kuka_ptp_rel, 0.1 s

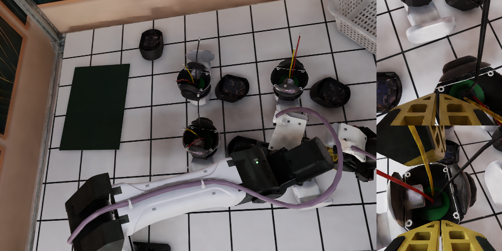R joints 10 74 39 -31 -51 -63, 230 -138 108, 12 80 -58, 99 -13 2, 0. L joints -66 103 79 -40 -26 -46, 235 -56 122, 56 -17 -81, -27 -96 2, 0. Camera -10 -20 877, 36 22 -91, 8 -98 -20

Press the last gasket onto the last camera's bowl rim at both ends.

R: PTP_REL {A1 -0.01, A2 0.71, A3 0.10, A4 -0.09, A5 -0.02, A6 -0.03}
L: PTP_REL {A1 0.01, A2 0.19, A3 -0.15, A4 0.22, A5 0.10, A6 0.00}
